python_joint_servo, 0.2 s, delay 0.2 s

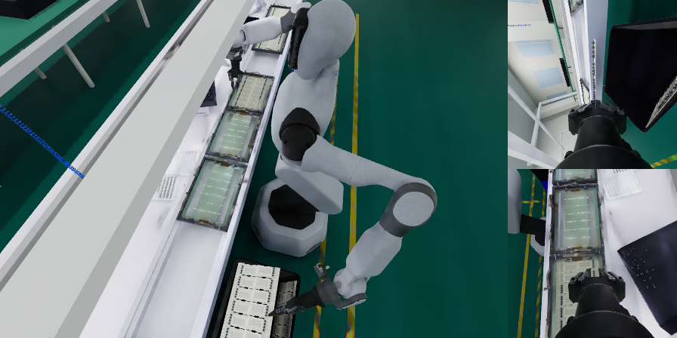R joints 50 14 -96 87 24 -7 -75, 419 -420 95, 1 26 -97, 100 -4 0, 24. L joints 157 -70 -67 -93 39 -12 -45, -31 674 84, 79 50 -37, -42 0 -91, 2. Camera 22 701 1052, 13 -52 -84, -97 -24 0
right.servo_j([0.866, 0.249, -1.671, 1.520, 0.410, -0.117, -1.308])
right.gripper.move(0.024)
left.servo_j([2.733, -1.221, -1.169, -1.627, 0.672, -0.206, -0.781])
left.gripper.move(0.002)

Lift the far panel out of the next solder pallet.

right.servo_j([0.852, 0.234, -1.700, 1.427, 0.331, -0.002, -1.312])
left.servo_j([2.817, -1.232, -1.246, -1.749, 0.688, -0.128, -0.546])
left.gripper.move(0.000)
